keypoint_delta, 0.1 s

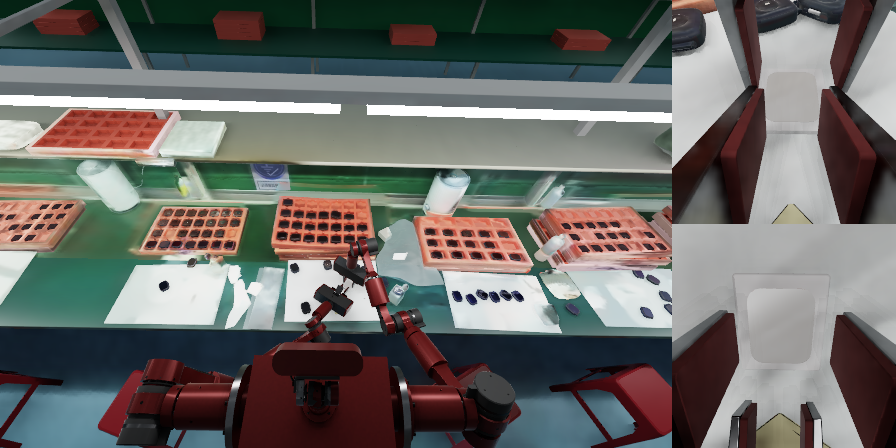R 93 1238 627, 0 100 0, 84 0 -54, 41. L 68 1236 592, 47 50 73, 84 0 -54, 23. Camera 1269, 2 78 62, 100 -2 0

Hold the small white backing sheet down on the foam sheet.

R499504500504499497497499502 L502502500479499513518499488
